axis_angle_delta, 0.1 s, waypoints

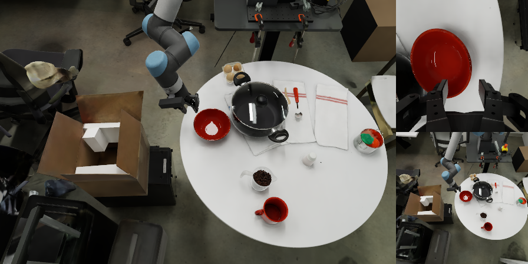R 615 -337 141, 5 37 -93, -12 -92 -37, 42. Camera 1234 -305 1106, -47 0 -88, 0 100 0

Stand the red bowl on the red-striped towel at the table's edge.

position: 0.4 -1.4 -0.9; rotation: -0.84 -0.23 0.49 0.7; gripper: 4.2
